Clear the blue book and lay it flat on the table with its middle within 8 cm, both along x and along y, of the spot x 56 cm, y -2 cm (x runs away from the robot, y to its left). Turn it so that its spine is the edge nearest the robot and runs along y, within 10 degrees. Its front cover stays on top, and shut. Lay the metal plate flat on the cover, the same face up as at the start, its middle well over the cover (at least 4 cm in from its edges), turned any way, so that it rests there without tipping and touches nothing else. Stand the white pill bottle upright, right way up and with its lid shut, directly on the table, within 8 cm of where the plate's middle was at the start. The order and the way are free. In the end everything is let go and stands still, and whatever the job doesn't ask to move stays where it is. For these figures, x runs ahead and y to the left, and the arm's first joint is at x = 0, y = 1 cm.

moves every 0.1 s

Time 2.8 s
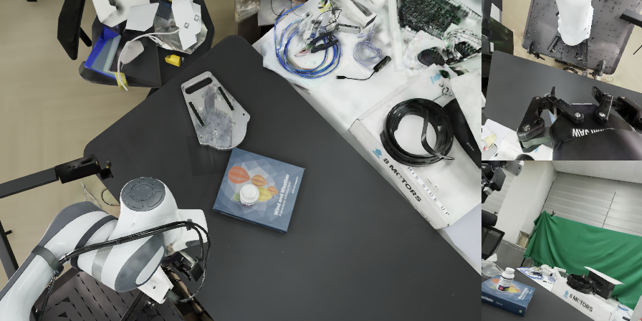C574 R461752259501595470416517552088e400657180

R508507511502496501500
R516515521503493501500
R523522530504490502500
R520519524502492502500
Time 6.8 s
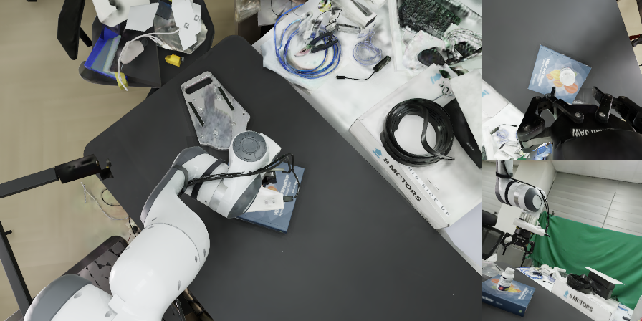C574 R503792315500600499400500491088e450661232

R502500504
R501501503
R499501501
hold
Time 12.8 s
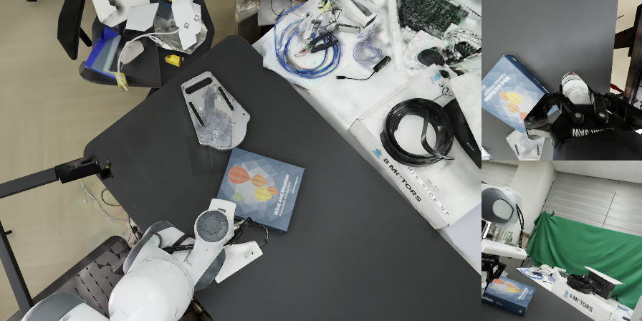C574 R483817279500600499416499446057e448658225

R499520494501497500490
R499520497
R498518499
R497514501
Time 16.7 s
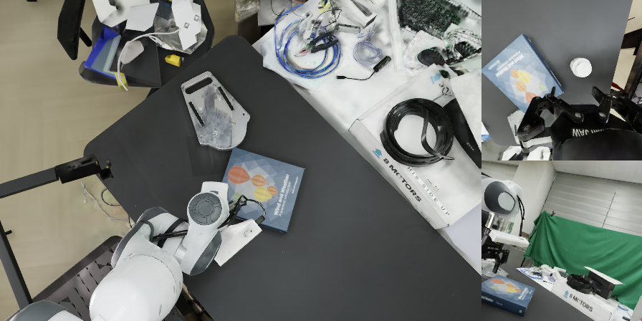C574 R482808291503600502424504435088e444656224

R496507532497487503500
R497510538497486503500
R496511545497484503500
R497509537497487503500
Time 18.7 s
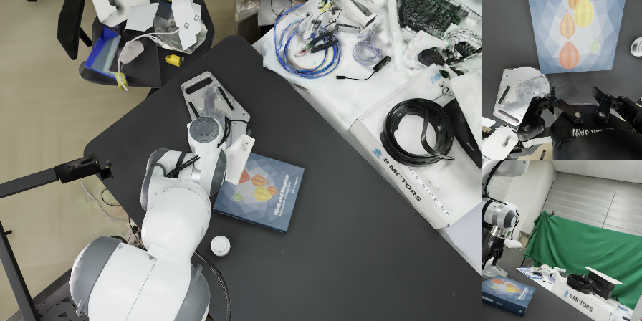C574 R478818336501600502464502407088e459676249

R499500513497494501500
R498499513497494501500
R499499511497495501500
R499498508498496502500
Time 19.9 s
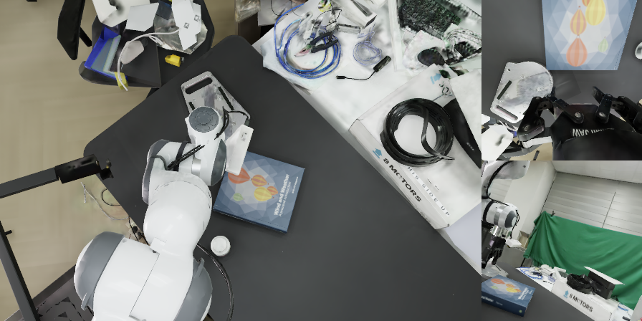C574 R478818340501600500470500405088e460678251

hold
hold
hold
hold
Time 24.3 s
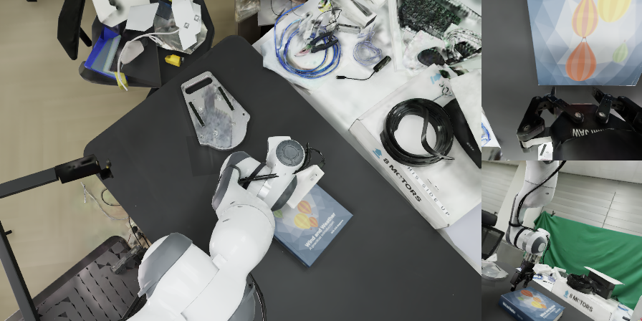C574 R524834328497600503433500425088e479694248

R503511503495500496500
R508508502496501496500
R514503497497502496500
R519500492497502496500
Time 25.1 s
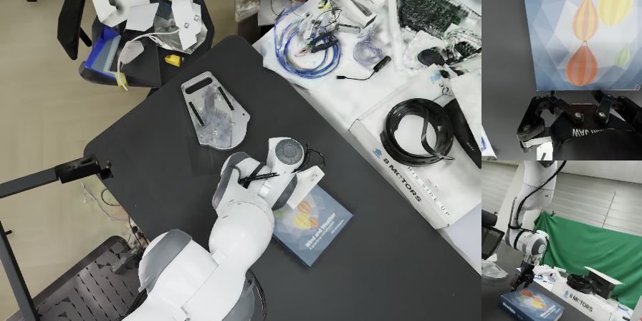C574 R526836327498600500432499426088e479696249

R535494476498507498500
R537493473498507498500
R537493472498508498500
R534493472498508498500
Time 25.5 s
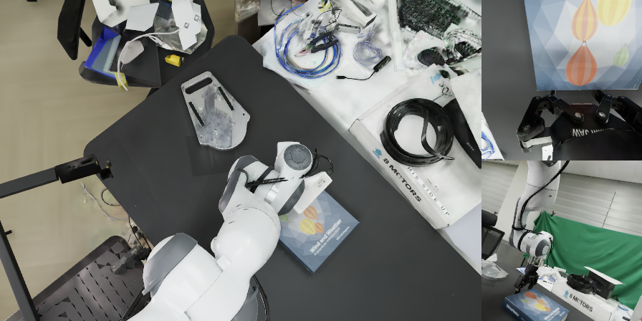C574 R531835323499600501429500430088e481696248

R528493476498506498500
R522493481498505498500
R507494495498504498500
R496494507498503498500
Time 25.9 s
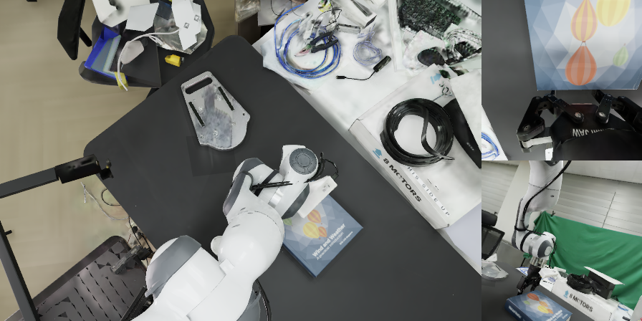C574 R534835321499600501427500431088e481695246

R491478513498503498500
R486462517498503498500
R489441514498502498460
R493425508498503499460
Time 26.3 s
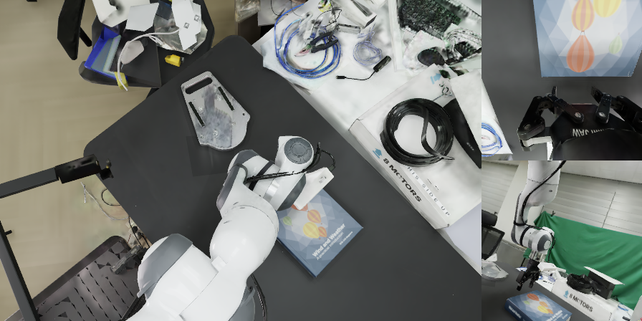C574 R531827326499600500428500431081e478692247

R497440501498503499460
R498461495499503499460
R496483493499503500467
R494497493499503501477
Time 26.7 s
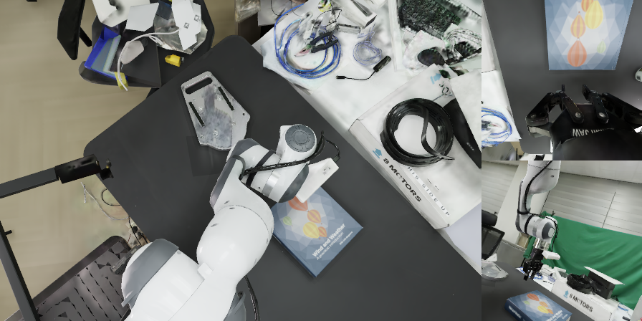C574 R531814327501600500428500431043e475685245

R495500494499503501486
R497499495500503500500
R499497497
R500496498
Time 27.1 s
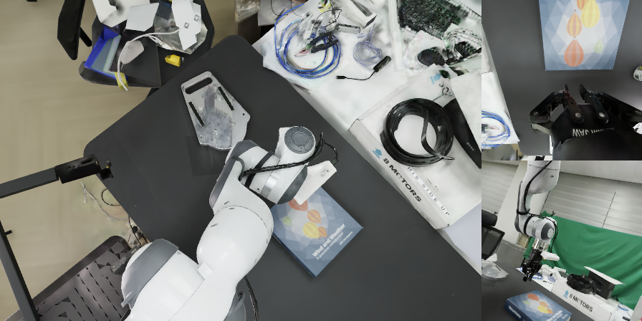C574 R530815326500600499426499432033e475685244

R501495499
R501496499
R501498500
hold
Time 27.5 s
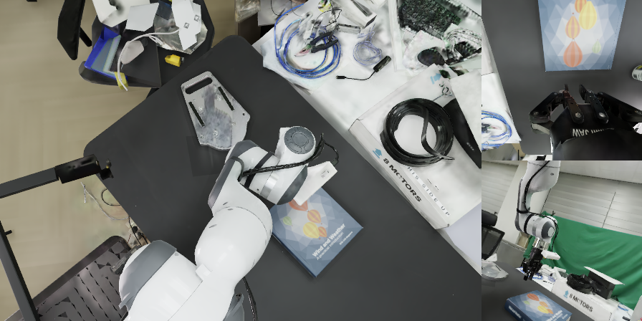C574 R530814326500600499426499433033e474684244

R500502501
R500502502
R501502502
R501501502
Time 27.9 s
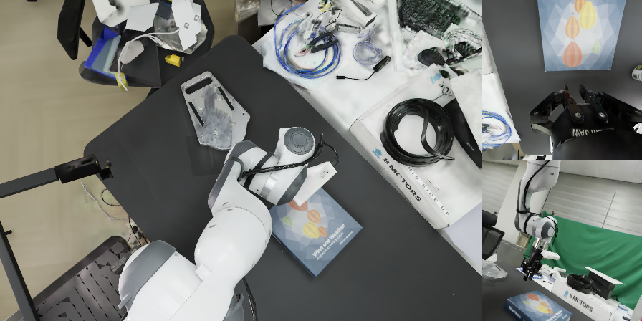C574 R530814326500600499426500433033e474684244

R501501502
R501501502
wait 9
R500501502e501502501
R500501504500502500500e500503503
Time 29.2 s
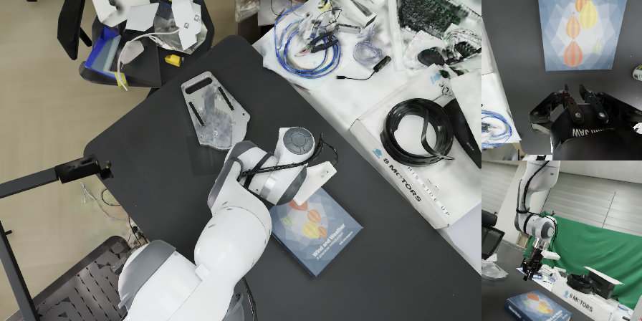C574 R530814326501600499426500433033e474684244

R498502509500505500500e499504505
R496503514501509500500e498506509
R495504521502512499500e496508512
R493505526503515499500e495509515
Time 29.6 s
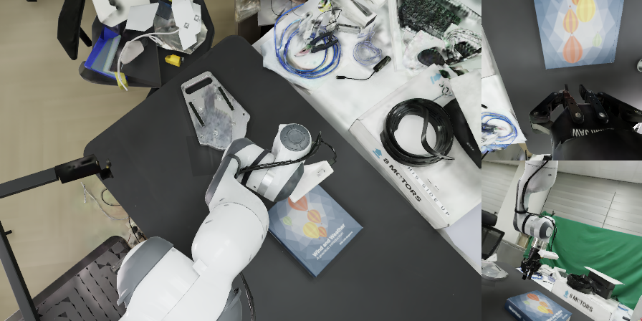C574 R529815329501600501420501440033e473684246

R492506530503518499500e494511517
R490506533504520499500e492512519
R489507537504523499500e491514521
R487507540504525499500e489515523
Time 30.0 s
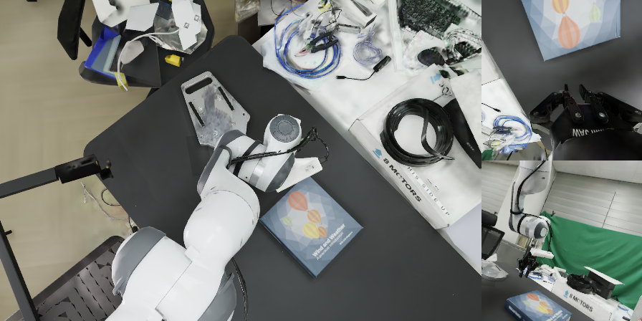C574 R525816339503600504409505458033e470687251

R485507543505527499500e487516525
R483507546506528499500e485517526
R482507548507529499500e483518526
R480506549507530500500e481519526
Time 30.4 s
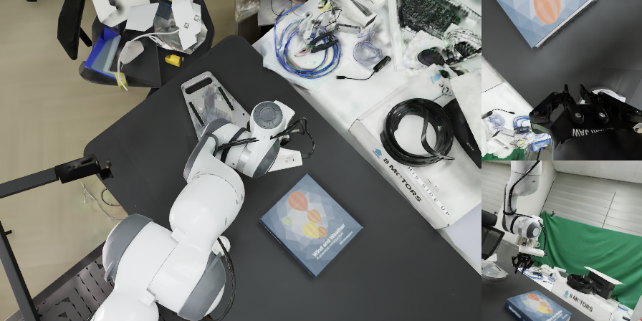C574 R518817352506599509401507486033e464691259

R478506550508531500500e479520526
R476505552508532501500e477521526
R473505552509532501500e476522526
R471504553510532501500e474522525
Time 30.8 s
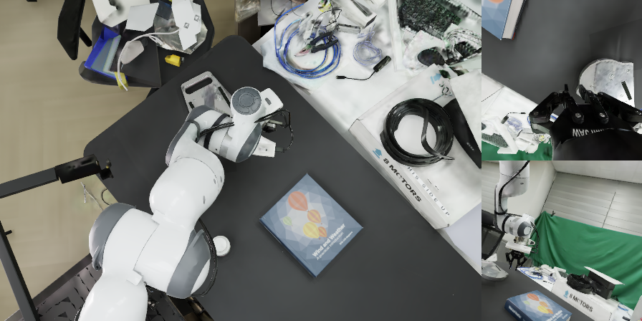C574 R508818367510598516402507518033e457695266

R469503553511531502500e473522523
R467502552511531503500e472522522
R465501550511530503500e472522520
R464499549511529504500e472522519
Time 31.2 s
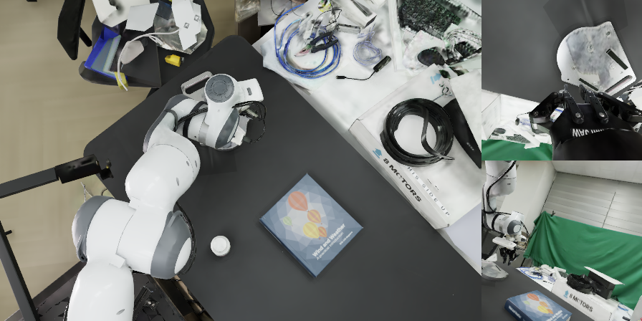C574 R496817383513596524412500548033e447700272

R463499548512527504500e472522517
R462498546512526505500e472522515
R462498543512525505500e473521514
R463497540511523506500e474521512
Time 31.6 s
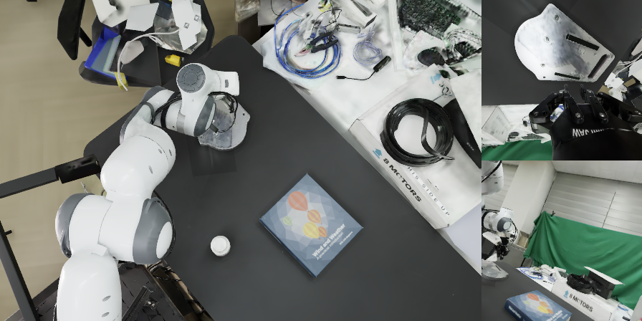C574 R482814397516593533428489568033e438704276

R464497536511521506500e475520510
R466497533510519506500e477519509
R469498529510517506500e480518507
R472499525509515506500e483517506
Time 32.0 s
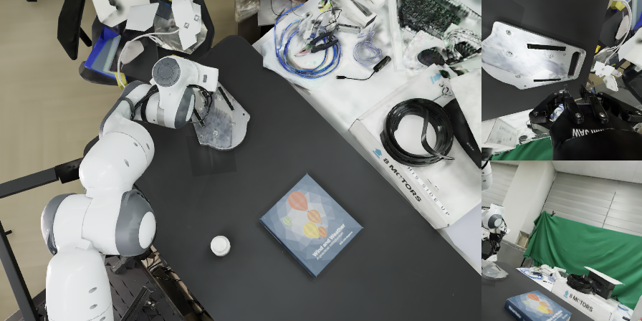C574 R468811407517590540442476578033e430707278

R477500521507513505500e486515505
R483501517506511505500e490514504
R489502513504509504500e493512504
R496503509503506503500e497510503
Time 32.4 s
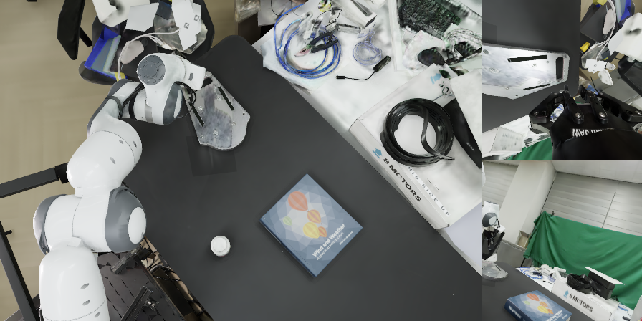C574 R460810412517588544451469581033e425709279

R501505505501504502500e500509502
R505506502500503501500
R507506501
R506506500
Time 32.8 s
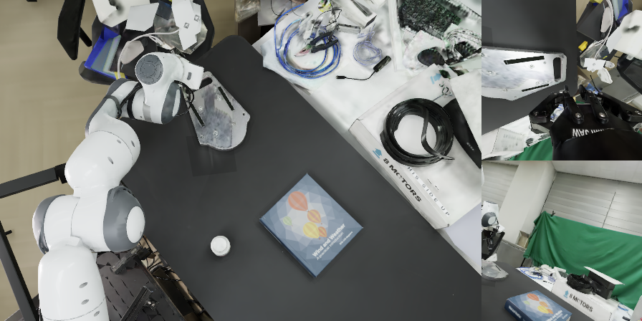C574 R460809413518588545453468582033e424710279

R505507500
R505507499
R504506499
R503504499
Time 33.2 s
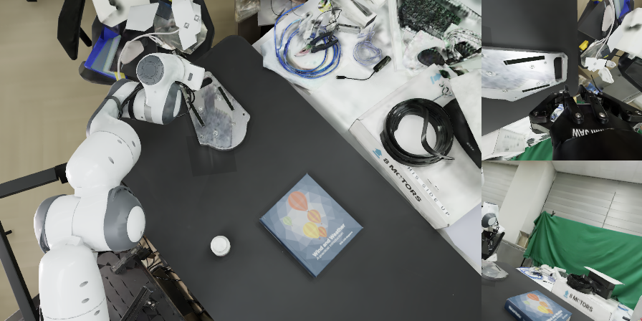C574 R461811413518588545454468582033e424711279

R502502500
hold
hold
hold
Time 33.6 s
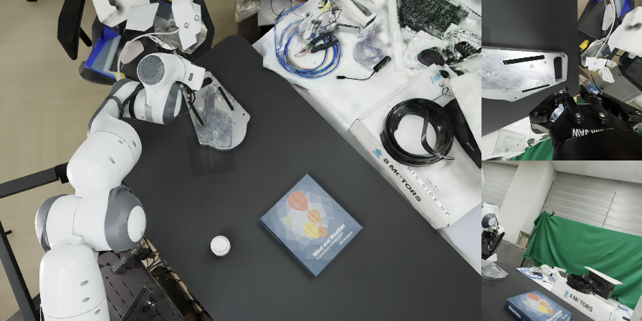C574 R461811413518588545454468583033e425712280

hold
hold
hold
R498500499
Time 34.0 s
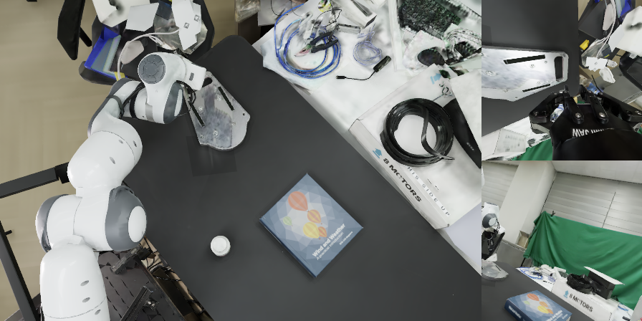C574 R462811413518588544454468583033e425712280

hold
hold
R499514504500499500510
R500528509500499500510
R501535513500499500508
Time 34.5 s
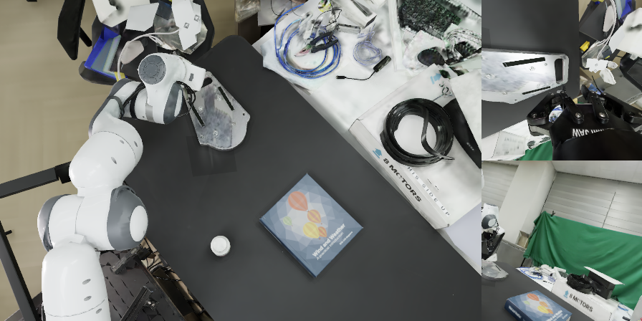C574 R461814413517588543454468583044e425715280

R502543514
R502547515
R501543514
R500537513
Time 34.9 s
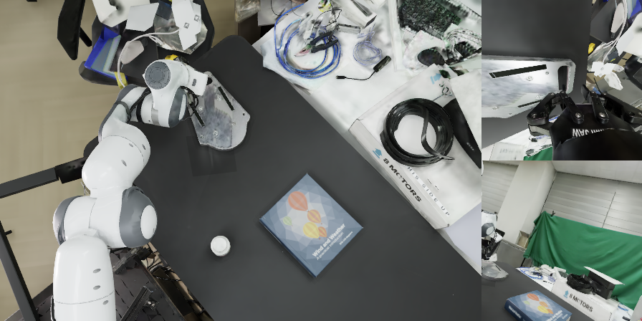C574 R461828415517589543454469583044e427727282

R499527512
R499518511
R500510509
R501507505
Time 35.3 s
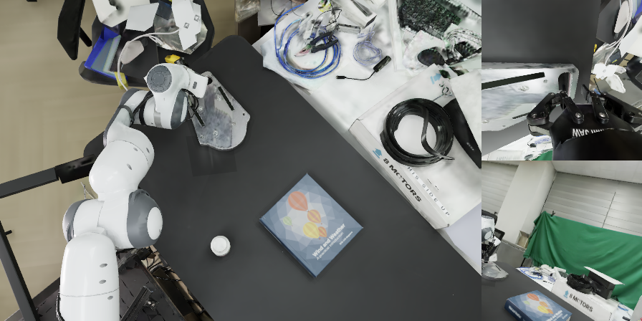C574 R461834417517589543454468583044e429735282

R503503501
R505501497
R508501490
R512501483500499499500
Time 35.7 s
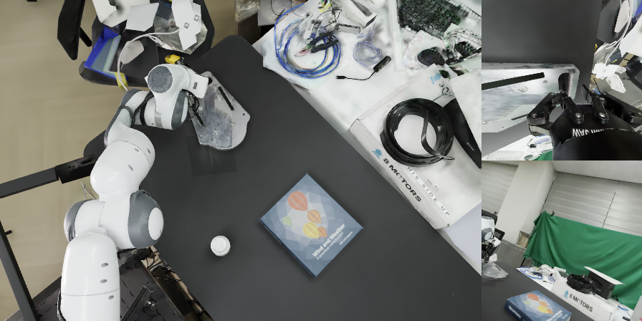C574 R461834417517588544454467583044e429735282

R518502471496499499500
R524503460491498499500
R530505449486497499500
R532506442482497499500
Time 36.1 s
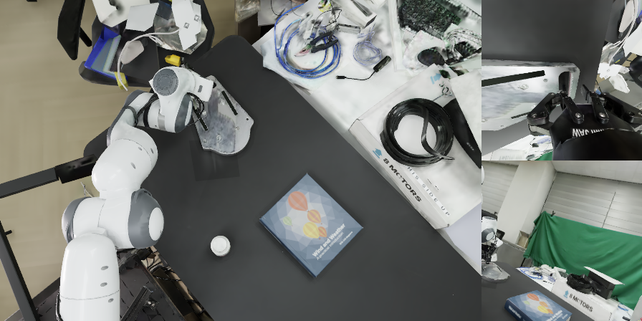C574 R465834412516590540453471584043e430730282

R532507438480497499500
R529507437479497500500
R522505448484497499500
R520505452485497499500
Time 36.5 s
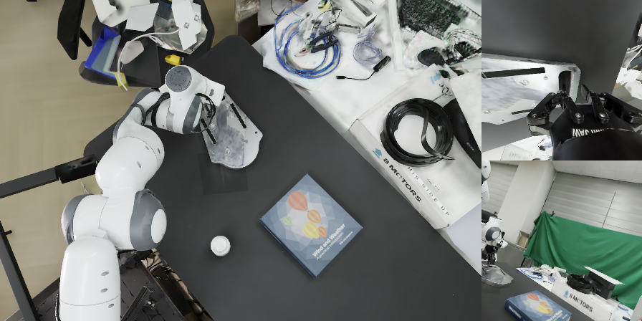C574 R472835400514595527453482587043e433723281

R518504455485497499500
R517504456485497498500
R516503463488497498500
R516503466489498498500
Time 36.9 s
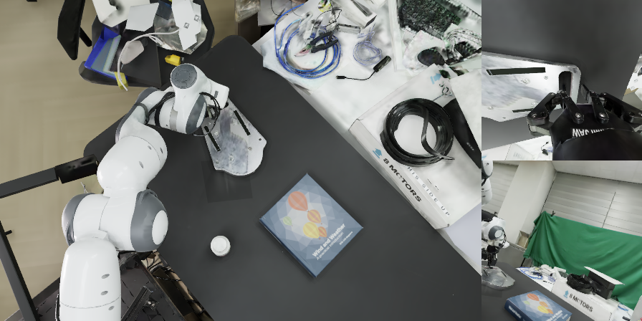C574 R474836394513597519452490587043e434721281

R516502467490498498500
R516502468490498497500
R517501469490498497500
R514501475491498497500
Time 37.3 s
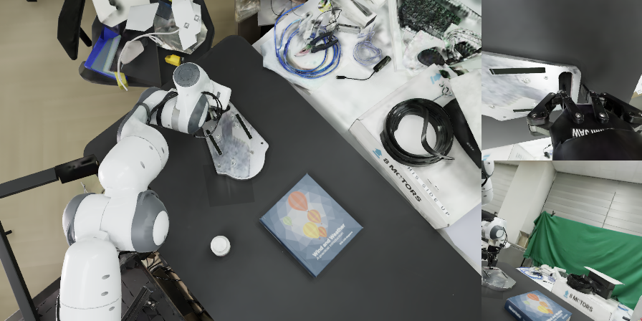C574 R476837391513598513452494587043e434720281

R511500481493498497500
R509499487494498497500
R508499489495498497500
R509499490496498497500
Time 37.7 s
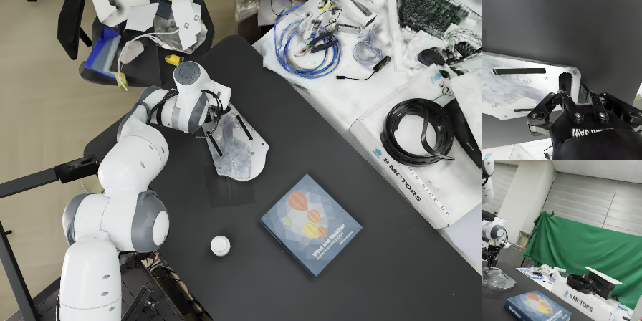C574 R475837390512599511452496587043e434720281

R509500491496498497500
R509500491497498497500
R510500491497498497500
R510500491497498497500
R510500491497498497500
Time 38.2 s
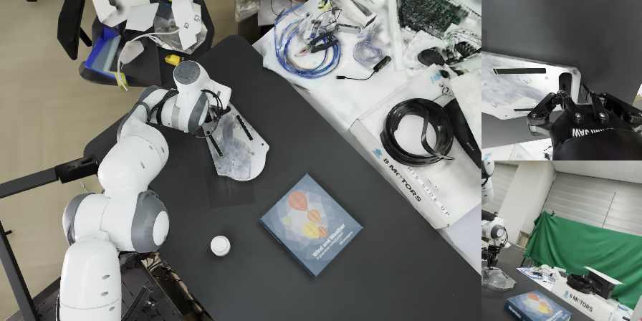C574 R475837389512599511451497587043e435720281

R509500491497499497500
R509500492497499497500
R508500492498499498500
R507500494
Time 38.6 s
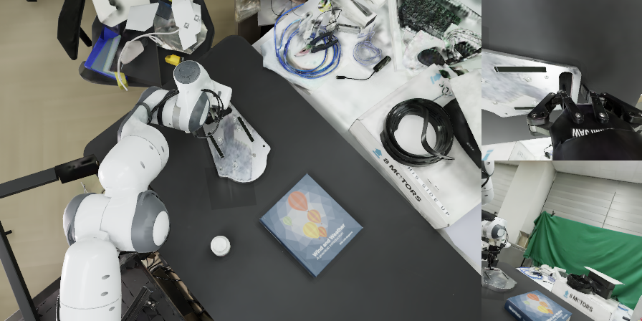C574 R477837388514599509451499587043e435720281

R504500496
R502500496
R501500497
R501500497
R502501500499500499490
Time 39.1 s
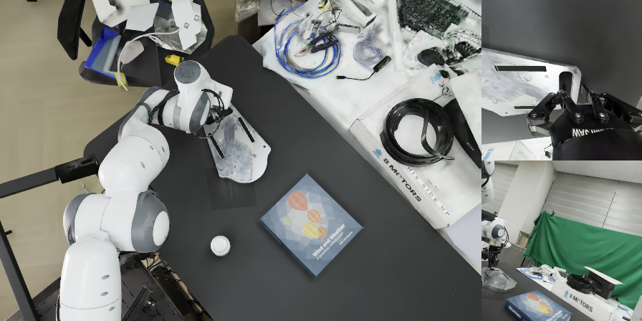C574 R478837388514599509450500587042e435720281

R502501504499501499490
R502501505500501500460
R499501507501501500466
R499502507501501500469
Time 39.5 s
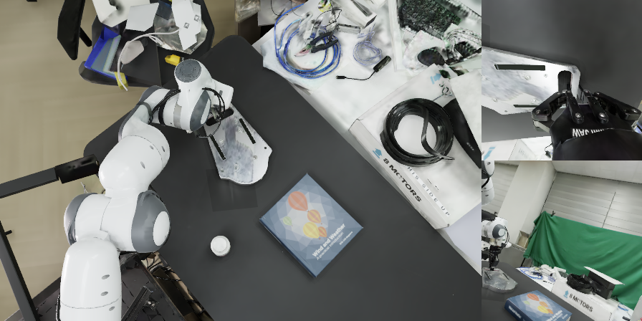C574 R478836388515599507450501587019e435721281

R499503505501501500478
R499503505501501500483
R499503505501501500483
R499503505501501500483
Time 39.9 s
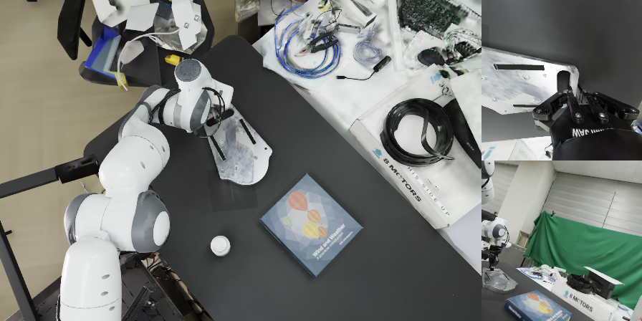C574 R478836388515599507450501587017e435721281

R499503505
R499503506
R499503506
R499503506
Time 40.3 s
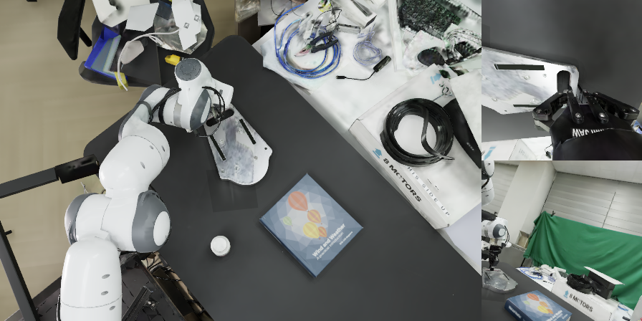C574 R478836388515599506451502587017e435721281

R500485504509501504490
R500466503516501507490
R495450495521497511490
R488433486524493514490
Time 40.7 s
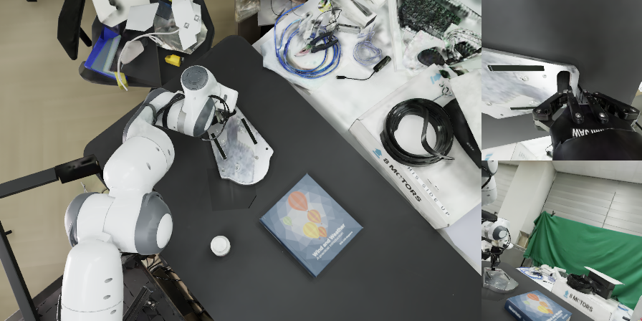C574 R480834389510598517452489587018e438715279

R481419475524489515490
R481429476518490511490
R480427470518489510490
R481428465519489510490
